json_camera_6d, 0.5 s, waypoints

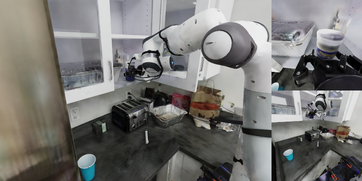R -51 -119 964, -71 8 70, 66 -26 71, 85. Camera 738, 0 -94 -34
{"arm": {"position": [-0.051, -0.119, 0.964], "rotation": [-0.235, -0.963, -0.129, 0.659, -0.256, 0.707], "gripper": 0.085}}

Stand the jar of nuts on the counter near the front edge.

{"arm": {"position": [-0.054, -0.118, 0.969], "rotation": [-0.237, -0.963, -0.130, 0.658, -0.257, 0.708], "gripper": 0.029}}
